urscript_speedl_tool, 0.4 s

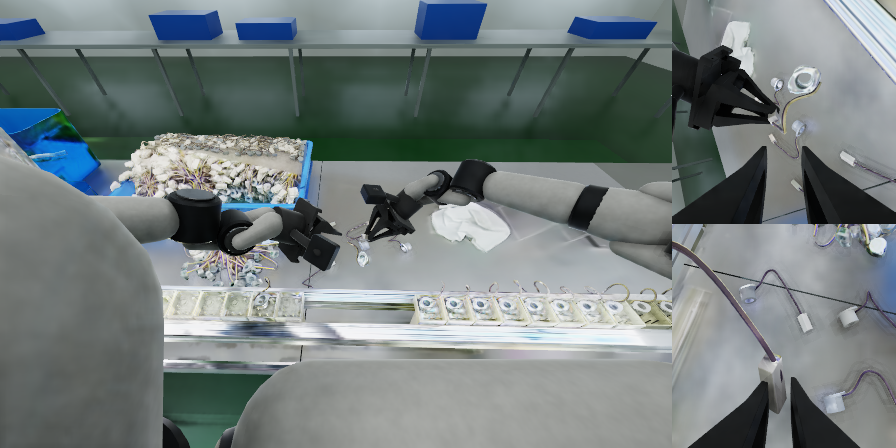R 79 456 410, -65 74 -16, -23 1 97, 14. L -7 379 334, 72 63 30, -42 74 -53, 23. Base. Camera 594, 0 71 70, 100 1 0

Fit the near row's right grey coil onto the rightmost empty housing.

speedl(in_tool([0.030, 0.009, 0.003, 0.02, 0.07, -0.04]), a=5) # right
rq_move(255) # right
speedl(in_tool([0.000, 0.000, 0.001, 0.00, 0.00, 0.00]), a=5) # left
rq_move(188) # left
set_base([0.000, 0.000, 0.000])
